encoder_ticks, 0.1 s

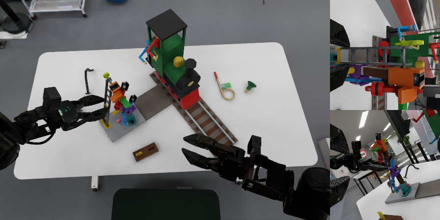R joints -6 -82 47 -129 -164 20 13, 309 -61 238, 40 90 -14, -50 9 -86, 44. L joints -46 78 -70 -107 59 4 -21, 478 212 155, 50 -70 -51, -81 -58 0, 32. Camera 161 -12 856, 39 1 -92, 0 -100 -1
1975,1118,2583,581,187,2275,2192,44,1529,2939,1250,832,2721,2088,1807,32

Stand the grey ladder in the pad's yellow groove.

1975,1118,2583,581,187,2275,2192,45,1535,2930,1246,844,2715,2081,1807,0
